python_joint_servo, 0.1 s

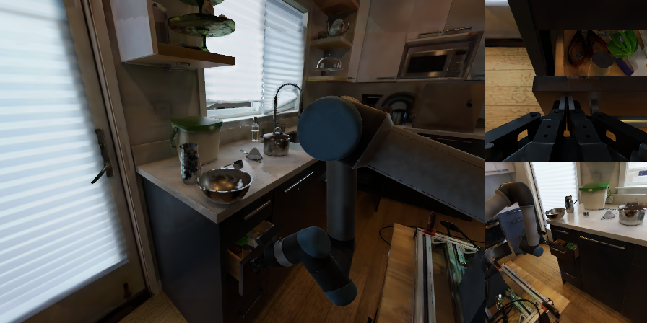R joints -174 -18 117 -230 -94 5, 570 180 -202, 67 0 -74, 0 -100 0, 1. Camera 255 604 367, 62 -70 -34, -75 -66 1
arm.servo_j([-3.029, -0.318, 2.034, -4.021, -1.645, 0.081])
arm.gripper.move(0.001)

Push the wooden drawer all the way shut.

arm.servo_j([-3.034, -0.286, 1.987, -4.048, -1.643, 0.079])
arm.gripper.move(0.000)
